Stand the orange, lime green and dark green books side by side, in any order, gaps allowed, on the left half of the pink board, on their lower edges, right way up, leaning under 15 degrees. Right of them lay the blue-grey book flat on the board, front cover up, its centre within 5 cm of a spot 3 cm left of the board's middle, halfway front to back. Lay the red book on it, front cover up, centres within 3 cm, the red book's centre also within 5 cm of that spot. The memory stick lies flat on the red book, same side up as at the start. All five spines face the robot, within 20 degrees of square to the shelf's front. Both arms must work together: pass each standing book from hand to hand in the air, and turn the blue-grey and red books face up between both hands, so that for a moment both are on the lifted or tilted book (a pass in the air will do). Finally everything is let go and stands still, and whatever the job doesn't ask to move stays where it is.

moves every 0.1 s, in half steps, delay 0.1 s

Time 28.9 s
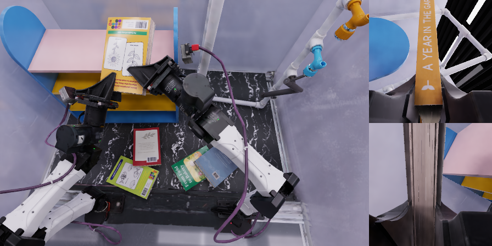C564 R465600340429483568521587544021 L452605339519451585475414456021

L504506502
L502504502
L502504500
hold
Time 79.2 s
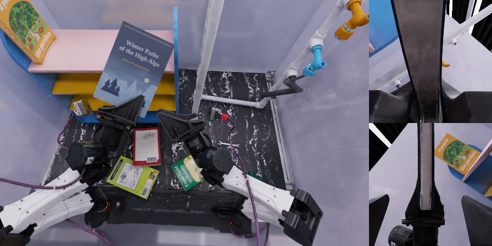C564 R485616316451445568492580559096 L471609324535448578509419442017

L504500496
R498504500
R498504500 L500504502
R496504500 L498504502
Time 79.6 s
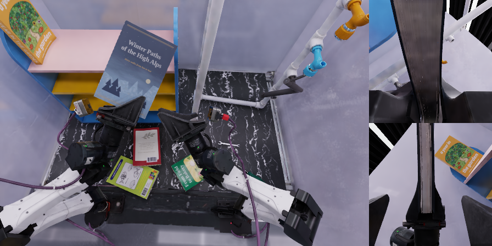C564 R485615316452444567491580560096 L472608323537447576508420441017

R498504500 L498504502
R498504500 L498504502
R498504502 L498504502
R498504502 L498504502
R498504502 L498504502
R498504502
R498504502
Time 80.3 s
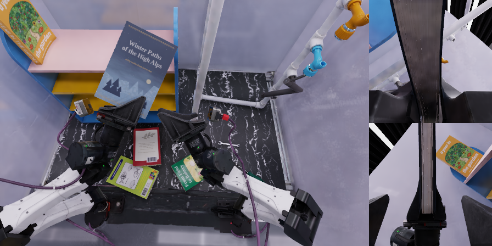C564 R485615316452444567491580560096 L472609324538448577509420441017

R498504500
hold
hold
hold
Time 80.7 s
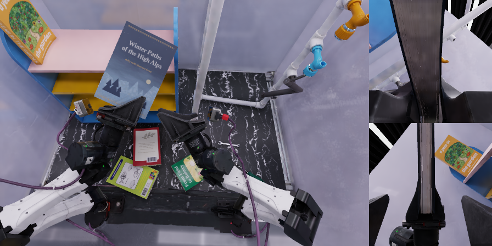C564 R485615316451445568492580559096 L472608324538448577509420441017

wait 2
R499484522
R500468546
R483450563500498500492
R469444572500498500492
R457456558498494498467
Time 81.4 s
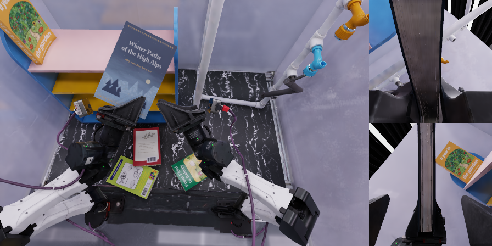C564 R485609323453444568491580560092 L472608324537448577509420441017

R456470548498494496472
R472484533498496496460
R485490525498498496470
R495496512500498498460
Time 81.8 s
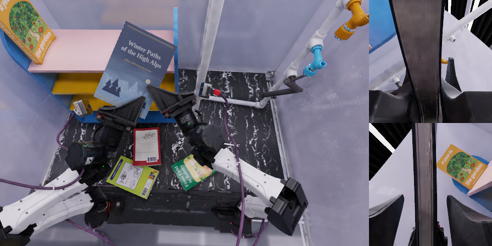C564 R478604329451445567490580559050 L472608324537448577509420441017

R500496508500500500460
R502498506500500500470
R502496506502500500486
R504498506502500500486
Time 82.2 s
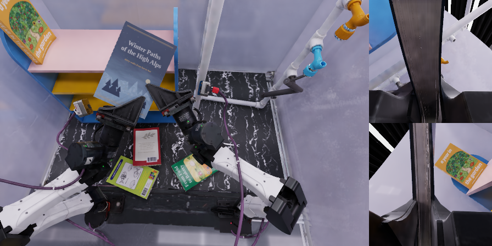C564 R477604330450445567490581558016 L472608324537448577509420441016

R504498506502500500486
R504496504
R504496504
R504496504
R504496504
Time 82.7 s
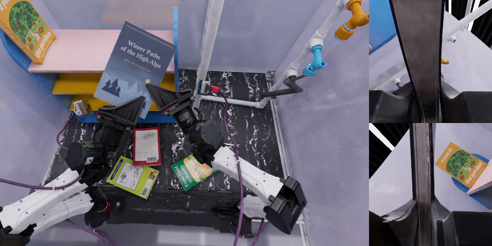C564 R477604330449445566490580559016 L471608324537448577509420441016

R504498504
R504498504
R504498504
R504498502
R504498504
R504498504
R504498502
R504498502
R504498502
R504498502
R504498502
R504498502
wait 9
R504494500 L502502500500500500531
R504492498500502502490 L504506502500500500531
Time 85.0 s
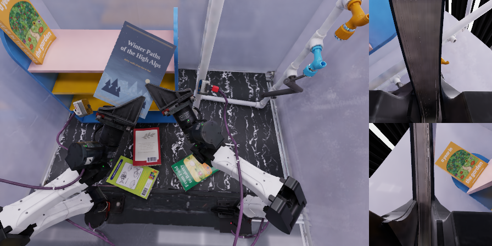C564 R477604330449445566490580559016 L471608324537448577509420441017

R512476491504502508490 L500514492500500500540
R515458477509498514490 L495532488494498504536
R513460475509496514490 L485552469492496506540
R509462474509494512490 L476574455490494508533
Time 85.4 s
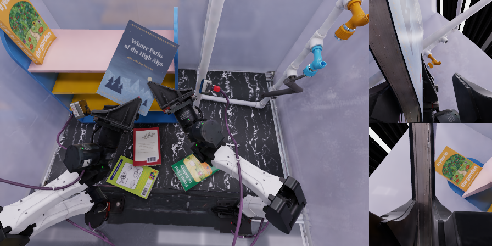C564 R479605333452446569493581559017 L470605320536443573504422437072

R503462468509490512490 L481580469487492513515
R500466466506486506490 L477586477485492517505
R498472466502484498490 L475590481485494523500
R498476466500482494490 L477598477485498525500
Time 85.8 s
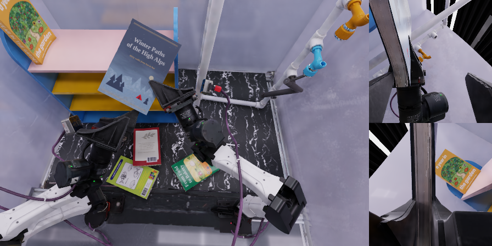C564 R479605334453447570494581558017 L465609309537439570498424435095

R512462449495476488490 L477606483481510531500
R522438423497466488490 L492620496478520541500
R535416400500460492490 L511636516470528547500
R529404401506462504490 L529634529466524546500
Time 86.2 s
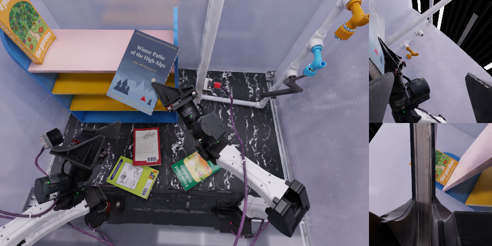C564 R481612337446461575506587549017 L453609299539433563493429430095

R525410399504460504490 L537638528458532540500
R516436405500458500490 L531632531454534534500
R514458409494456494490 L511628531453532530500
R518470409490456494490 L497614532453528526500
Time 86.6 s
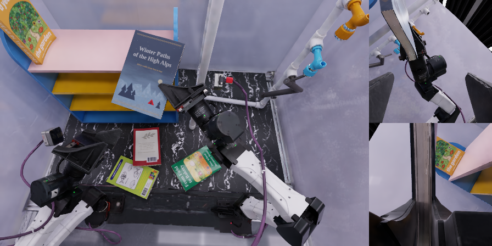C564 R486606331438466571506588548017 L452618299554442560495426433095

R515470403490454496490 L497606528451534522500
R513482397490450498490 L495600524449536520500
R511496393488446499490 L489590521449536516500
R507514394486442499490 L497578516451536514500
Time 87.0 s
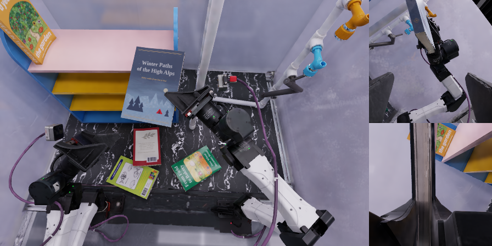C564 R490610326428479566509591539017 L450627300567455559498419441095

R501540396484442497490 L503566512454534510500
R494546406486446499490 L506552510460528504500
R490560412486448497490 L511546512466522502500
R492560416488450497490 L511542520468516497500
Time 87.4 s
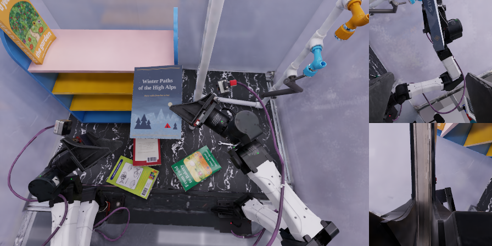C564 R492618320417487555507594533017 L451633296581470549498413451095

R498554416492452498490 L511540526468512496500
R504548412498452498490 L515546527466512498500
R506536414504454502490 L515550531466508500500
R506526416508456504490 L514552537466504500500
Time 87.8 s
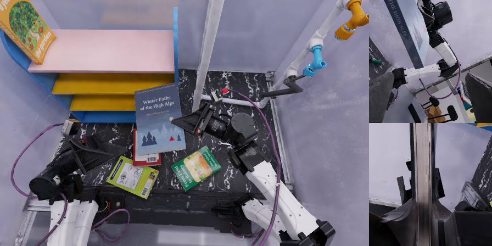C564 R493633316410498544510596524017 L455635292588474539495412453095

R504514422510460506490 L510552544466500500500
R501502428512464505490 L506546548466496500500
R501496432512468505490 L504546548468494499500
R501494436512470505490 L504546546468492501500
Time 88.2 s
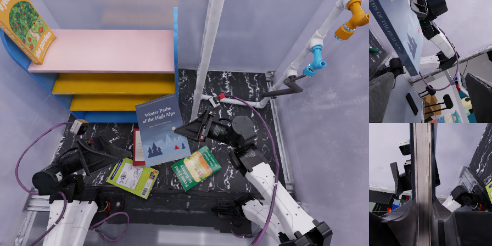C564 R494640312406501535509597524017 L457638291592478533494410457095

R501494438512472505490 L502544544470492501500
R501496442510474506490 L502542544470492501500
R499496444510476506490 L502540542472490501500
R499498446508476506490 L504538540472492499500
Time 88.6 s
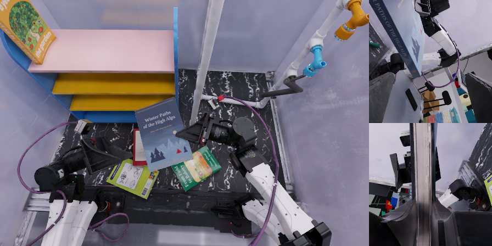C564 R495642310405501530509596526017 L458641291593481531495409459095

R499498446508476506490 L504538540472492501500
R500492448508478506490 L502534542474490499500
R500488452508480506490 L500532544474488499500
R498484452508482506490 L498530544476486499500
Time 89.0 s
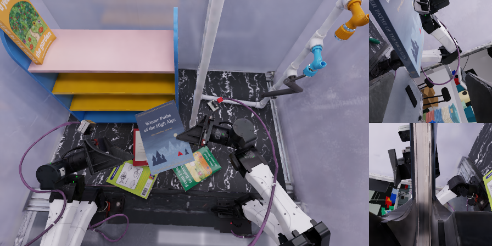C564 R496644309404501528508596526017 L459642290594483529495408460095

R498482454508482506490 L498528544474486497500
R496484456506482506490 L498528544476486497500
R496486456506482506490 L498526542476486497500
R496486460504484506490 L498526542476486497500
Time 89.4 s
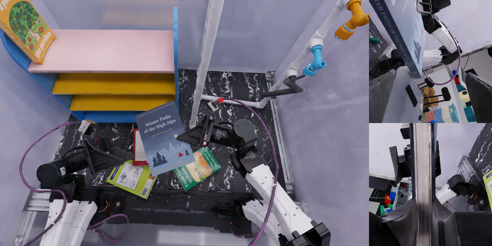C564 R496643307403500526507596529017 L459643291594483529496408461095

R497490470502488504490 L498522538478486497500
R495494482498492502490 L497520530480490497500
R494500492 L497516520484492499500
R496504500 L498512510490496498500
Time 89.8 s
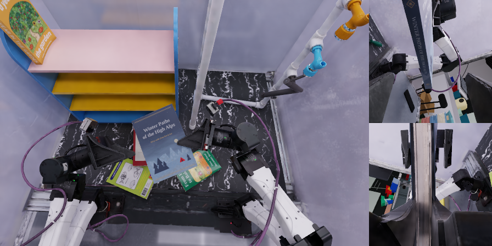C564 R496641303402497520503595532017 L459644295592484535497406467095

R498506506 L498506504
R498506508
R498506508 L500498494
R498506506 L500496494
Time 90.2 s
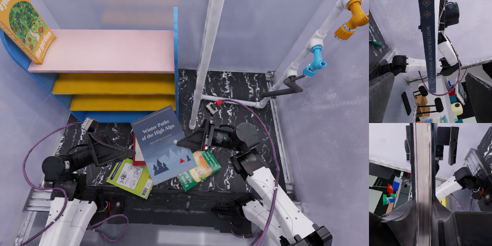C564 R496641302402497519503595531017 L459646296592486537497404471095

R498506506 L502496494
R498506506 L502496494
R498506506 L502496494
R500504504 L500496494
L500496494
L500496494
